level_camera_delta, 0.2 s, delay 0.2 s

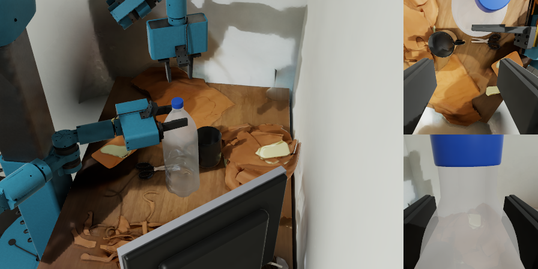R -58 826 961, 95 0 30, 30 0 -95, 52. L -58 742 1024, 0 100 0, -96 0 -28, 47. Camera 1105, 0 68 73, 100 0 0

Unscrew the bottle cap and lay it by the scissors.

R500503500500500500459 L498504444500500499500
